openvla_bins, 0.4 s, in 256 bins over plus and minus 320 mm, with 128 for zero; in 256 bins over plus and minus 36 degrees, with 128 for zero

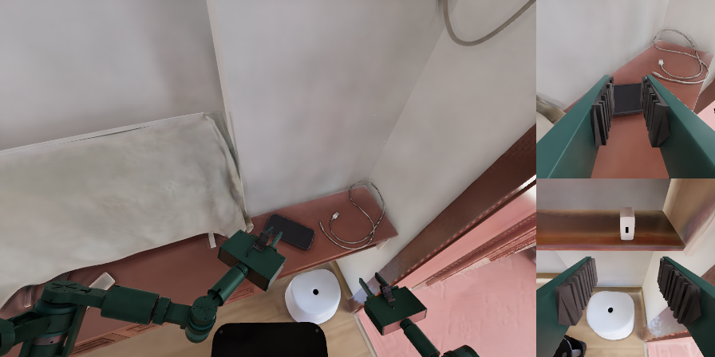R 353 352 884, -27 -40 87, 95 -25 17, 54. L 18 164 753, 50 -34 80, 84 44 -33, 23. Base. Camera 832, -1 -61 -79

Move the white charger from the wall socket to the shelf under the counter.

128 128 127 128 128 128 171 128 128 128 128 128 128 68 128 128 128
